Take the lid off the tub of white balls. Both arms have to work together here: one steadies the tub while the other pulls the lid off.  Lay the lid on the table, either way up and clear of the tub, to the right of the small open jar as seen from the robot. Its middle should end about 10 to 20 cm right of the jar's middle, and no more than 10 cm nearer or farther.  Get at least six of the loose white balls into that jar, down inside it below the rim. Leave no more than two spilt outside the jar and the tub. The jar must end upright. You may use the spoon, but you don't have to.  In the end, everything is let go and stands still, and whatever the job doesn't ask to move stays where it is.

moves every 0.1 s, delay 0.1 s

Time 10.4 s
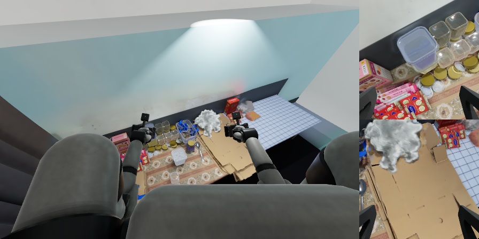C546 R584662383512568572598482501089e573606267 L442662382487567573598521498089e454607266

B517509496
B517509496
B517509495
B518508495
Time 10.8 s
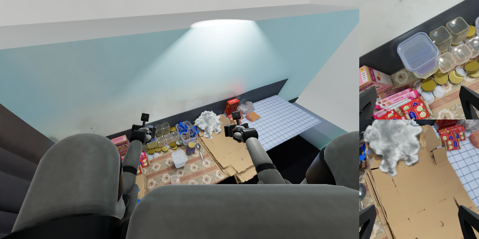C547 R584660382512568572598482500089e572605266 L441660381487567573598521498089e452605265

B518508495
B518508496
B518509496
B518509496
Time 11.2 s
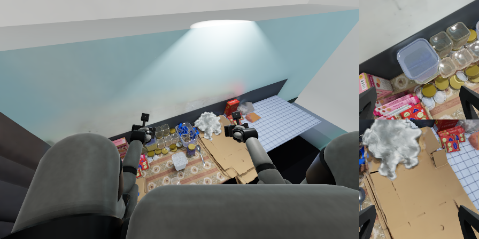C546 R586658384512568572598482501089e575602268 L443658382486567573598521498089e455603266

B518509495
B518509495
B518509495
B517509496
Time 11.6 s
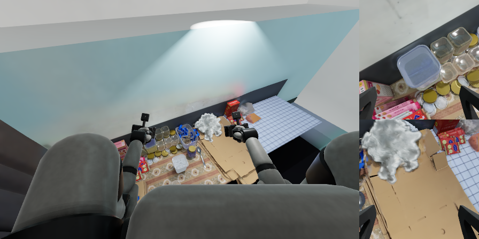C546 R590661389512568572598482501089e578605273 L447661388487567573598521498089e459606271

B517509496
B517509496
B518509495
B518509495
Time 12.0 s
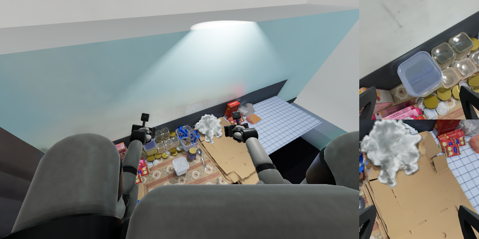C546 R586661384512568572598482501089e575606268 L444662383487567573598521498089e456606267

B518509495
B518508496
B518508496
B518508496
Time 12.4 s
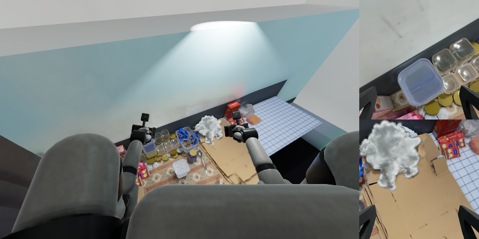C545 R582656385511568572598482501089e571601269 L439657383486567573598521499089e452601267

B518509495
B513507497
B508505498
B504503499
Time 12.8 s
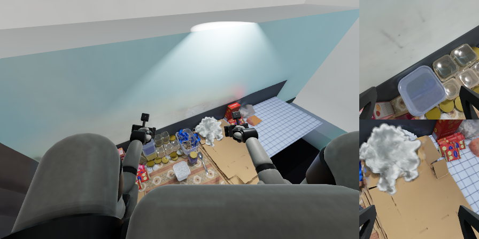C546 R587660387511568572598482502089e577605270 L445661384486567572598521499089e457605268

hold
hold
hold
hold
R489506495498496499460 L507506493500505499500
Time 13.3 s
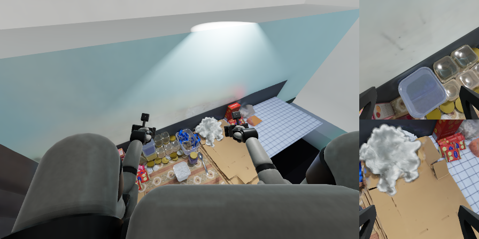C546 R587660386511568572598482502089e577605270 L445661383486567572598521499089e457605267

R478512491496493499460 L513512485500509498500
R470518487494491498460 L517519478500512497500
R473520485494491498467 L516523474499513496500
R471519486494490498483 L517520476499513496500
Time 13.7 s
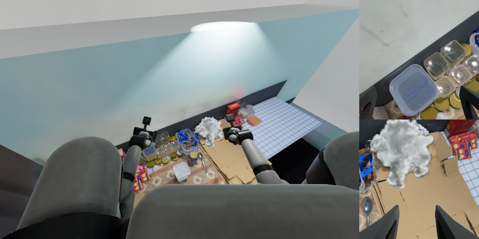C546 R576665383504572569597481513027e577605269 L450665378498567574597518486089e454606261

R485512491496494499495 L510511486500508498500
R485513490496494499500 L512511486500508498500
R480515489495493498500 L516514483500511497500
R470520486494490498500 L518518478500513496500
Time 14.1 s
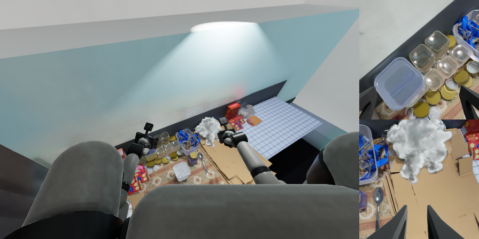C546 R568670379500575566596481522021e577605269 L454669373508566575596516476089e452606256

R483512492496494498500 L511515483499508497500
R484509494497494498500 L510515485499508498500
R479511494496492498500 L514518483500511497500
R469518489494489499500 L516521479500513497500
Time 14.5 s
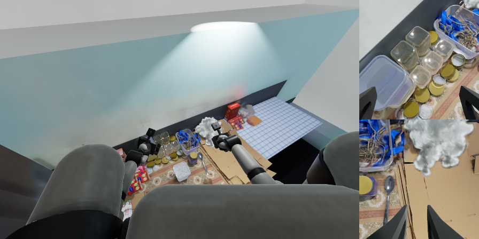C546 R560676375495579561592480533021e576605269 L460673367520565574592513463089e449606252

R483511493496494499500 L508517484498508499500
R483508496497494499500 L509517485498508498500
R477512495496491498500 L512518484500511497500
R468518491495489499500 L514523480500513497500
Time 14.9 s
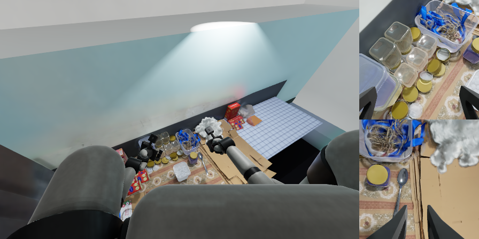C546 R551682371490584554588481544021e575604271 L465680361532564570587509451089e448605251

R481510495497494499500 L508516487499508499500
R482508497497493499500 L509516488499508499500
R477512496496490498500 L512517489501512498500
R470517492495489499500 L513524483500513497500
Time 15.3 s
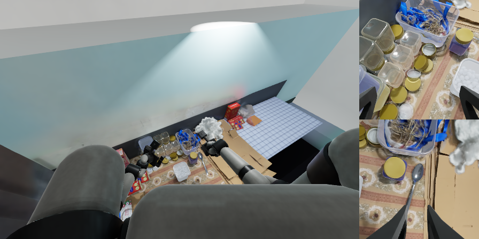C546 R542689367486587547582483555021e572603275 L469686356543563565580508440089e448605252

R469518491494489499500 L515525483500513496500
R470518493494488499500 L518526484500514496500
R471514496495489499500 L516522489500513497500
R470514496495489499500 L509520496501511498500
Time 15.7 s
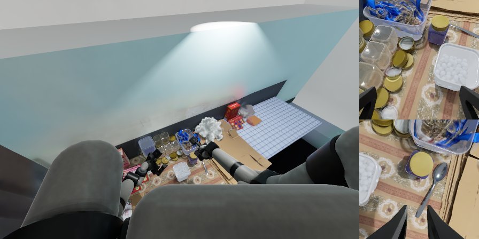C546 R530699361482592535570488570021e565600282 L475699347558561554566504425089e453605261

R480507499497493500500 L510512498501508498500
R478509498497492500500 L520515495500510495500
R480510499497491499500 L525516495501512494500
R476519495495489499500 L524528487498511496500
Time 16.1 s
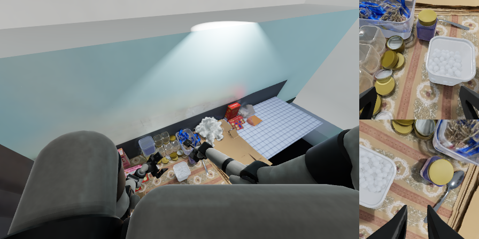C546 R523702359480594528563490577021e560599286 L476703346564559548558504418089e460605272

R486515496496494500500 L514523493500508497500
R488515498497495499500 L508524492501508497500
R488514499497494499500 L508524491501509497500
R490515497497494498500 L507522492500508497500
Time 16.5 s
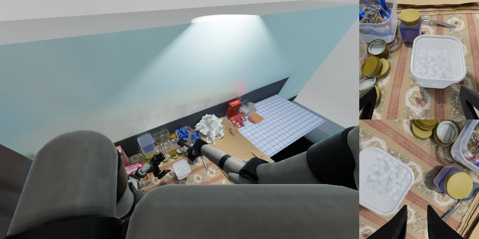C546 R511696353478596520553495584021e555595285 L477700340573557539546502411089e458604270

R491514497498495499500 L508520494500506497500
R493511500498496500500 L506517495500505498500
R496511498497497499500 L505514496500505499500
R496509499498498499500 L505511497500504499500
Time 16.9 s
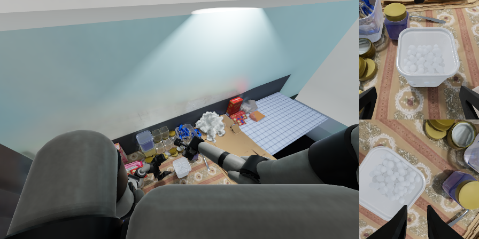C546 R513693354479597515549497587021e560595288 L485699340577555533539501408089e463605273

R495507499499498500500 L504509498500504498500
R494504500499498500500 L503507498500503498500
R494504500499497501500 L502508498500503499500
R497505500499498500500 L503508497500504499500
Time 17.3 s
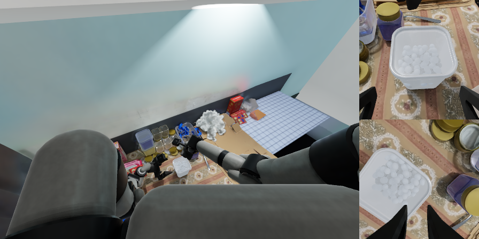C546 R508692348478597513546498589021e557595284 L483698334579554531536500407089e460605268

R496505499499498500500 L503508497500503499500
R500504500 L502505499
R500501501 L501502498
L501502498
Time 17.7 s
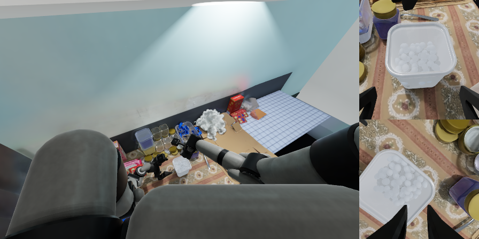C546 R507689350478597512544499590021e557592286 L483696336579553529535500406089e460603270

L501502498
L501501498
L502501498
L501501499
